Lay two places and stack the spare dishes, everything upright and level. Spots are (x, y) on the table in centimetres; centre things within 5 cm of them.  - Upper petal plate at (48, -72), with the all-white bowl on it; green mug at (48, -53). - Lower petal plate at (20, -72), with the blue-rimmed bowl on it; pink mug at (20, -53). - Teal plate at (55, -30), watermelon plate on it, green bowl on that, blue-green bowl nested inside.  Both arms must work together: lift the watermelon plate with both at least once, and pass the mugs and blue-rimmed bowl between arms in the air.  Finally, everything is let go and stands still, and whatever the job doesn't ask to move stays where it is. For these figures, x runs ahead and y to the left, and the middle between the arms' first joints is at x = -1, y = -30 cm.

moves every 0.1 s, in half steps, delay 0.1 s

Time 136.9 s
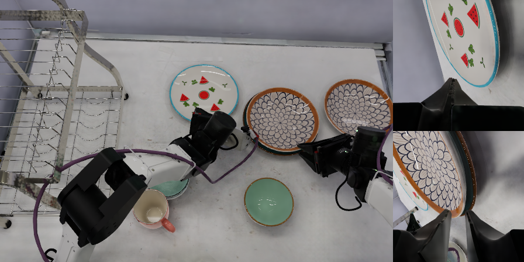C565 R571714336476572565524569432020 L504711364515553584489585448000

R494528534 L496514476500500500531
R496518533505504499500 L493530458498500499526
R499514529505504499500 L487546441
R501508522504504500500 L490552452
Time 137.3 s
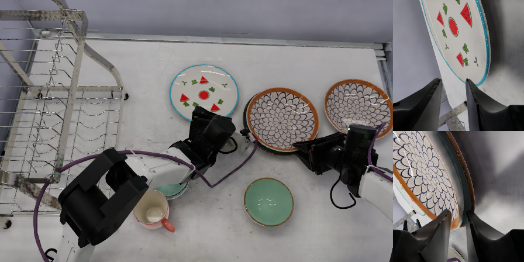C565 R569718339476573564524569431020 L503715361515553583489585448031

R500506516 L493548470
R500506512 L497536493505498496500
R499508509 L496538500
R500508507 L491532499
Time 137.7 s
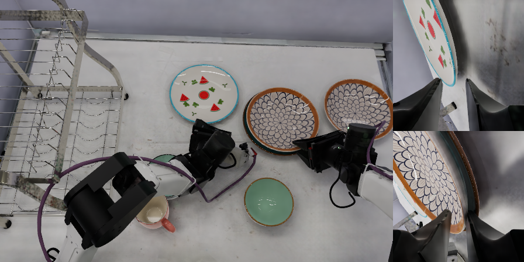C565 R569718340476572566524570432020 L504721357517553583489585448031

R500508507 L490520497
R501512503500504500492 L490508497
R502514497499502497492 L489510496
R503510495501502498482 L489510498
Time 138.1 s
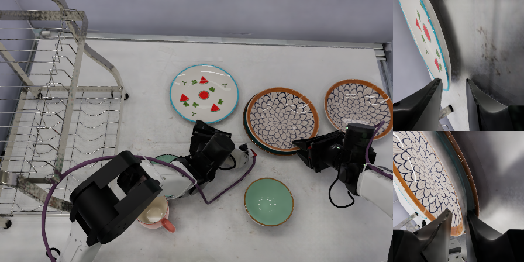C565 R569719341476572565523570432015 L504723357517552584490585449031

R502506497501502498487 L489512503
R500496496502500501493 L491512511
R499484497 L493510519
R499466497 L495508527
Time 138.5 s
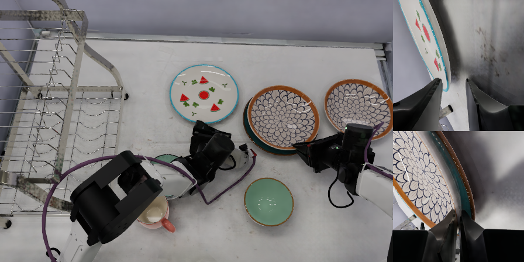C565 R570720341478573565523569431004 L504724357517552584490586449031

R499450497 L496508533
R499446497 L497508528
R499436502 L497508524495502504500
R499430509512500500496 L499508518495502504500
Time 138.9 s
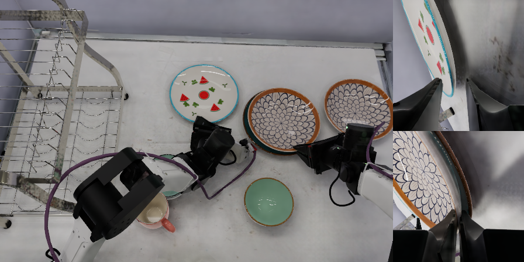C565 R570719338478576562523565428004 L504723361516551585491586450031

R500426516513498501496 L499508518494502506500
R499424521518498501496 L497508517494502506500
R496420526520498502496 L498508515494502506500
R497424528524496503496 L496508511494504506500
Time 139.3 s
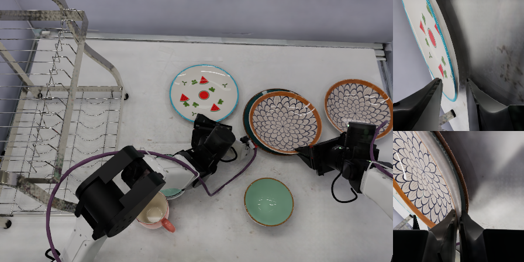C565 R570717336479579558522561424004 L505723363516550585492586450031

R496420530524496503496 L497508512494504506500
R495416535527496502496 L496508514494504506500
R495416535527496502496 L495506516495502504500
R495420535528496503496 L496506514495502504500
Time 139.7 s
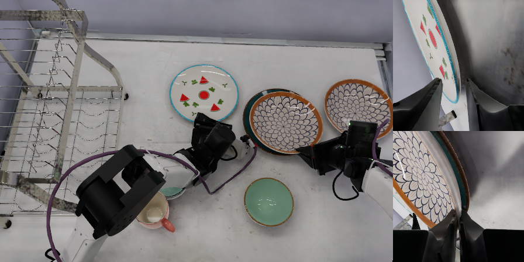C565 R570716336479580557522560423004 L505723364515550585491586450031

R495424532528496503496 L497506510495502504500
R495430532526496504496 L498508508495504504500
R495432532526496504496 L496508507495504504500
R495432532526496504496 L496508507494504506500
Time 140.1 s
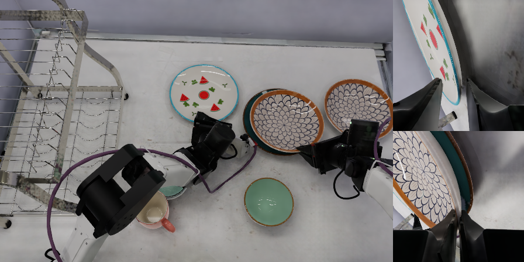C565 R570714336479580557522560424004 L505723364515550585491586450031

R494430534527496502496 L496506507495502504500
R494434534527496502496 L496506502495502504500
R495448527521496503496 L498506499
R494472517514496504496 L499506497
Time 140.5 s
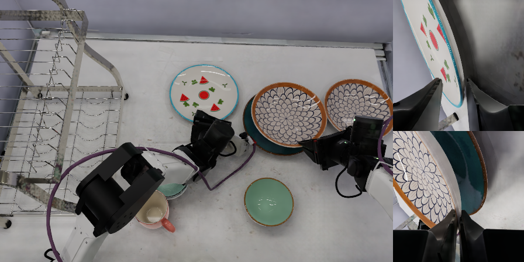C565 R571708338480575563523566428004 L504724366515552584490586449031

R495494509505498503496 L499506497
R497506501 L499506497
R500508500 L498506496
R501508498 L499506497
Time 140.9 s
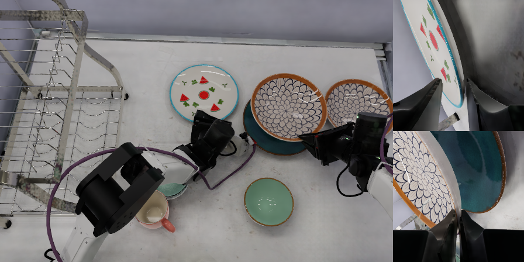C565 R570705340478572566523570432004 L504724366515552584489585449031

R501510498 L499506497
R501510498 L499506497
R501510498 L498506496
R500510496 L498506496
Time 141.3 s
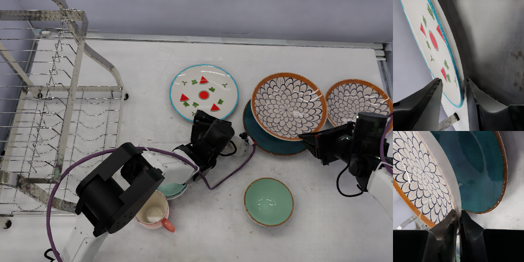C565 R570705341478571566523570433004 L504724366515552584489585449031

R500510496 L499504497
R500510496 L499506497
R500510496 L499504497
R500510496 L499506497
R500508496 L499504497
R500508496 L499506497
R500506496 L499504497
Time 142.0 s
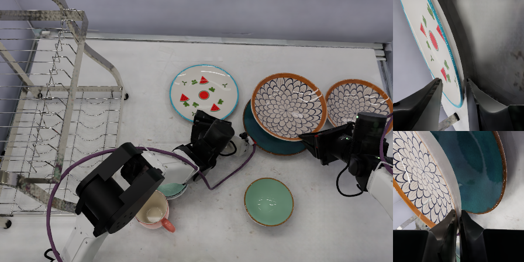C565 R570705341478572566523570432004 L504724366515552584489585449031

R500506496 L499504497
R501504498 L499504497
L499504497
L499504497
L499504497
R507500488 L499504497
R516498477500504500496 L499504497
R532498451500508500496 L499504497
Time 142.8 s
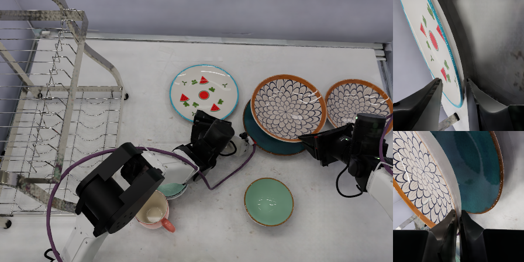C565 R570706340478572565523569431004 L504724366515552584489585449031

R543488433503510499496 L499504497
R544476438505508499496 L499504497
R541472436507506497496 L499504497
R535480430504504498496 L499504497
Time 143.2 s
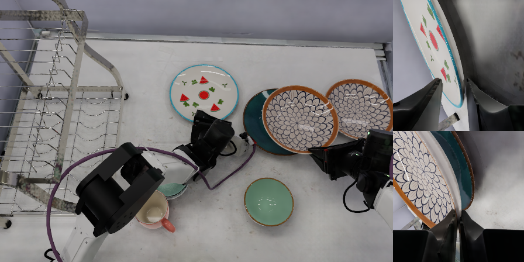C565 R576707332484573567517569429004 L504724366515552584489585449031

R536492414500502500496 L499504497
R539500404496504500496 L499504497
R539504404496504500496 L499504497
R534506406496502500496 L499504497
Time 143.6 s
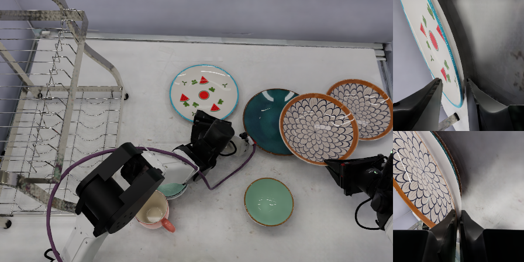C565 R585705322490571569512570430004 L504724366515552584489585449031

R528510403496500502496 L499510495497500501481
R526512403495498504496 L498516492497500501481
R521514403495496504496 L497516489500498500486
R516518404496494507496 L499504495504498498487
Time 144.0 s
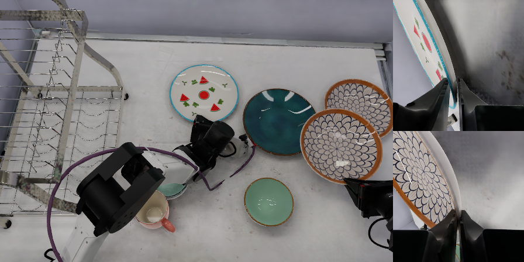C565 R595705309499571570507570429004 L504726365516555582487584447012

R509522405496492507496 L499504495504498498488
R503522406498490511496 L498500496507498497494
R497524409500488512496 L499498495
R492524413502488513496 L499492495
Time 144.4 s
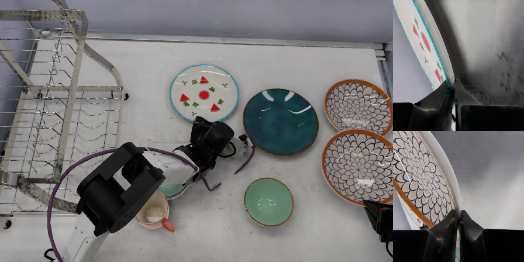C565 R605708295508573568503568427004 L504726365516554583489584447005

R486524419505486515496 L498486496
R479528431507484516496 L498472496
R472524446511482516496 L498460496
R468518464516482517496 L499450495
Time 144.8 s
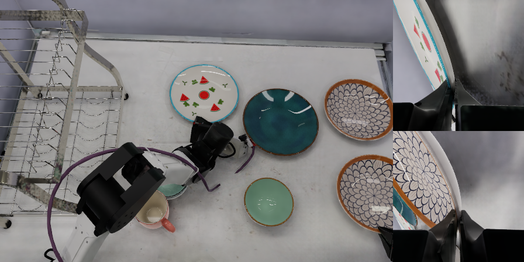C565 R613714281513576563499564423004 L504726365516553583489585448005

R460504485518482516496 L498448496
R454502498520484517496 L498436496
R452500510522486518496 L499430497
R452502513523490521496 L500426500505498499496
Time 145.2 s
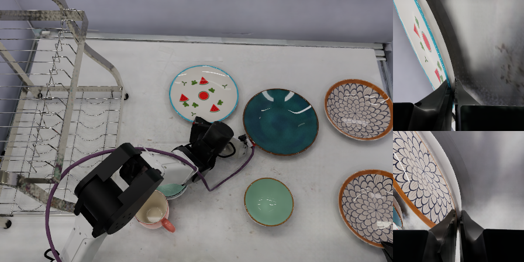C565 R615718275512578562503562422004 L504725364516555582488583446005

R451504515522492522496 L503422502507498497496
R451506512520494521496 L506420506509498496497
R451504512517494522496 L509422508510496495497
R449508511515494521496 L510420511511496493497
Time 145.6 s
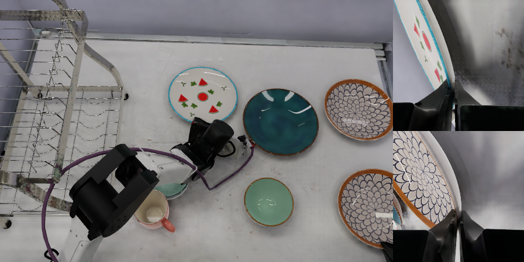C565 R615720275511575565504565424004 L503723363515558580485581444005

R449510511513494522496 L512416512514496492497
R449514511511494521496 L509412512514496492497
R448510508508494521496 L511414513515496490497
R448510506507494523496 L512416514515496490497
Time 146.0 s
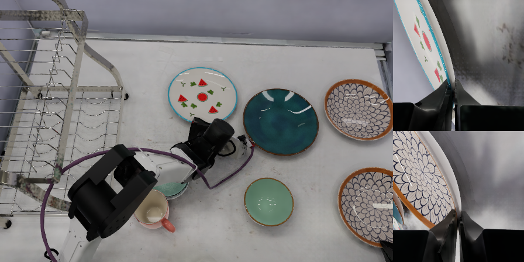C565 R616721276512572568505568427004 L503723362514559579485580442005

R447508503505494522496 L514416515518496490497
R448508501505494522496 L514418515518498490497
R448508501504494521496 L514418515518496490497
R446508500503494523496 L514418515518498490497
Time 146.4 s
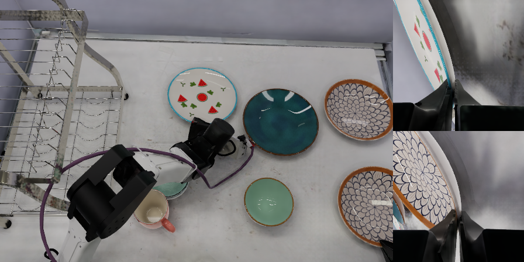C565 R616721276511572569505569428004 L502722362514560579485580442004

R448506501503494523496 L514420515518498490497
R451504501501494522496 L513426517518496490497
R456504499499496521496 L510442518515496490497
R459504499498498520496 L513446522516496489497
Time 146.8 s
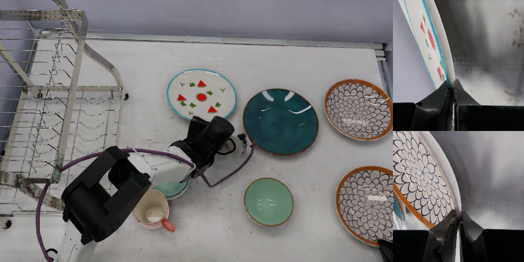C565 R614722277509570571506570429004 L502719361514560579484580442004

R466502498497500517496 L513448522518496490497
R476500497496500514496 L514450520516496489497
R485500498497502510496 L510458518515496490497
R492500498499502506496 L508470514512498491497
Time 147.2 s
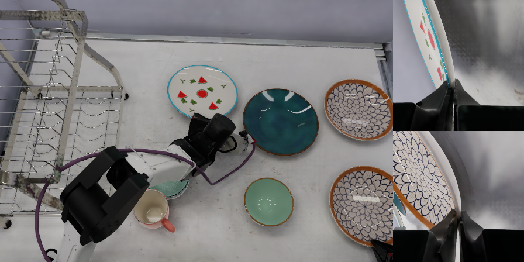C565 R610722277504571571503571429004 L503716363514558580486582444004

L506484509508498495497
L502496504
L500504500
L501508498
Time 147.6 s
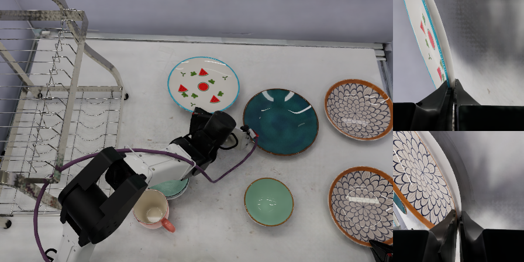C565 R609722276504571570502570429004 L503712365515553584490585448004

L501508498
L501508498
L501508498
L501508498
L501508498
L501508498
L501508498
R501496505500500500536 L501508498
R502494513503500499536 L501508498
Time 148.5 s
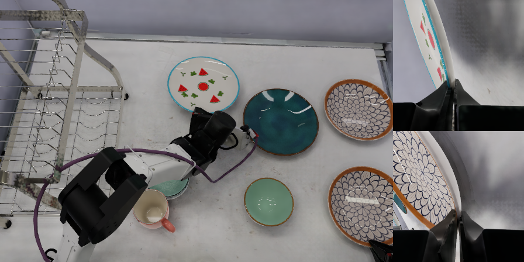C565 R609722276503571570501570429006 L503712365514553584490585448004

R503494511501500498531 L501508498
R508496510 L501508498
R509490501501500494500 L501506498
R510484492501500494500 L500506500
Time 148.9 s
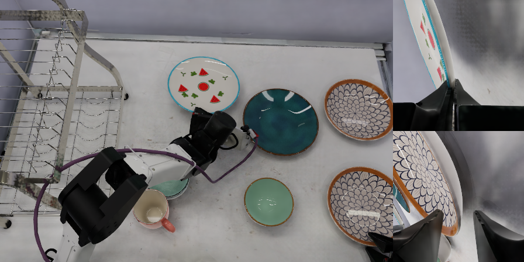C565 R608721277501571571499571429039 L503712364515553584490585448004

R510468480501498491500 L500506500
R512450468502498489500 L500506500
R514438469498492480500 L498508499
R507434476496484476500 L498508499
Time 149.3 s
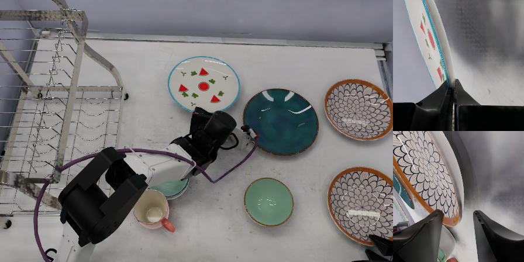C565 R607718275502571571495571429039 L504712365515553584490585448004

R490444501490474470500 L498508499
R480452521486468466500 L498508499
R476460539480464460500 L498508499
R480462549479468457500 L498508499
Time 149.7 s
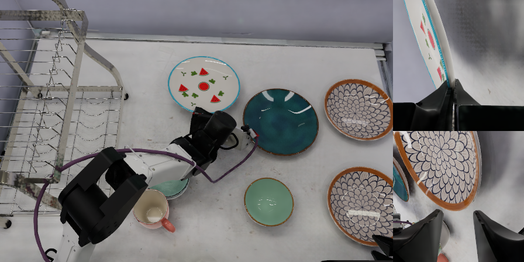C565 R604710275502574568514567427039 L504712365515553584490585448004

R484464558479474457500 L498508499
R488464563482480456500 L499506497
R494464571486486454500 L499506497
R501462580488492453500 L498506499
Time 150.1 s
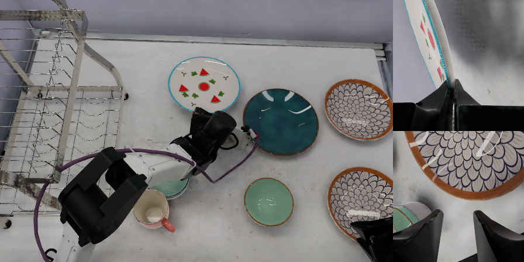C565 R593707282499581559544553428039 L504712364515553583490585448004

R516460575495502457500 L498506499
R518454586502504454500 L503496499
R515452595506506455500 L507484497
R510454595509502459500 L508478498
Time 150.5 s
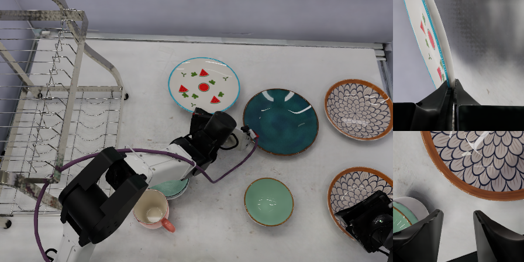C565 R587706288503587550561537430039 L504712364515554583489584447004

R500448605510498460500 L518452494
R498446608513498459500 L526426492502496497498
R495444605515498460500 L524418491504496498497
R486446608517494464500 L518398490505492496497
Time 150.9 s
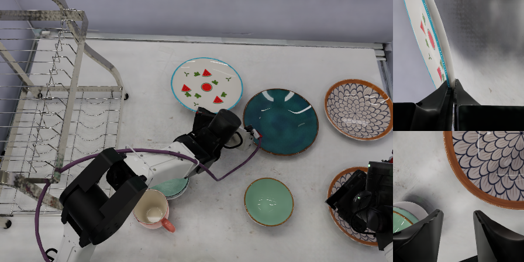C565 R582704297512589543574521436039 L507710364515556582486583446004

R486448604517494464500 L506386487505488496497
R483444606518492466500 L494376487505484496497
R473446607516486465500 L477358488508480495497
R471452602515486464500 L463348487509478494497
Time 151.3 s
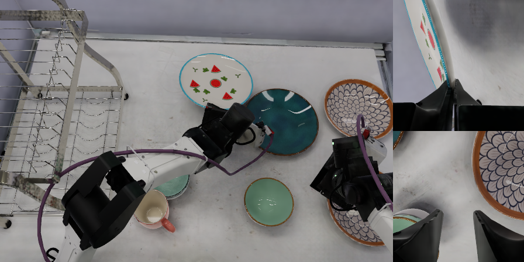C565 R577701307521589541582507443039 L512702363515558580485582444004

R474458589512486468500 L454356486510478495497
R475468576511484467500 L435366488510478495497
R477474565509482466500 L418380493509478496497
R478478559508482467500 L414394492507480497497
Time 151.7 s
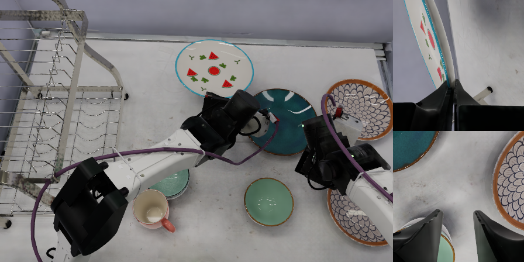C565 R571700316528587541587495452039 L510687362512556582489583445004

R476480555506478466500 L405396499507480497497
R480482553509478466500 L396392505508480495497
R479484550509476466500 L395390507508480495497
R476486551507476465500 L400384503508482495497
